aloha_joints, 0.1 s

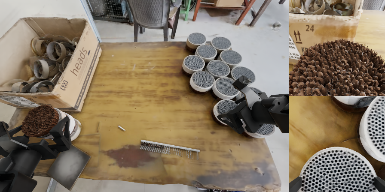R joints -52 26 51 -32 -41 37 40, 604 -273 43, 35 30 -89, 63 -77 -1, 75. L joints 8 -6 -2 89 5 12 -29, 519 268 116, 91 15 -39, 17 -99 0, 100. Camera 444 -28 443, 46 8 -89, 6 -100 -6
[0.143, -0.112, -0.043, 1.550, 0.093, 0.202, -0.515, 1.00, -0.904, 0.458, 0.882, -0.564, -0.724, 0.645, 0.700, 0.75]

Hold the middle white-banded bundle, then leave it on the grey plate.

[0.127, -0.112, -0.043, 1.575, 0.091, 0.205, -0.522, 1.00, -0.905, 0.463, 0.877, -0.577, -0.736, 0.641, 0.723, 0.60]
